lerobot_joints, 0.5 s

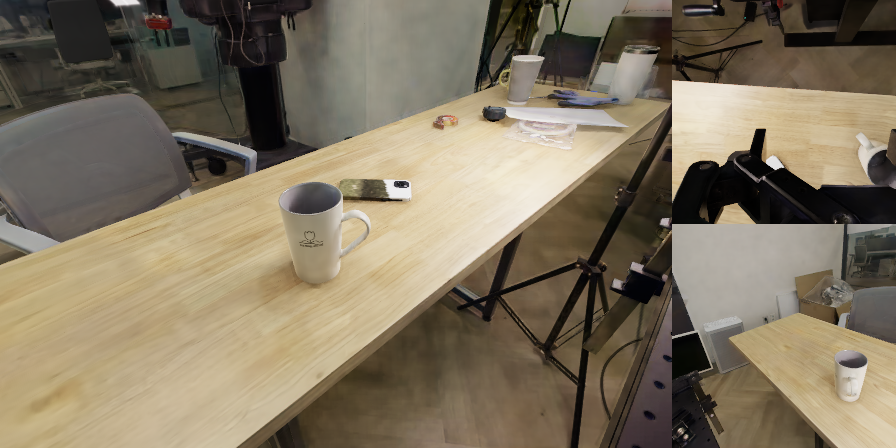R joints -8 -11 -7 -128 -12 103 -9, 401 -155 422, -27 -12 -96, 1 99 -13, 84. Camera 214 208 351, 61 -54 -58, -69 -72 -5
{"j1.pos": -8.0, "j2.pos": -11.2, "j3.pos": -6.6, "j4.pos": -127.6, "j5.pos": -12.3, "j6.pos": 103.5, "j7.pos": -8.5, "grip.pos": 100}

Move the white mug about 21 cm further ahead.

{"j1.pos": -6.3, "j2.pos": -9.4, "j3.pos": -4.2, "j4.pos": -131.0, "j5.pos": -10.2, "j6.pos": 110.7, "j7.pos": -4.5, "grip.pos": 50}
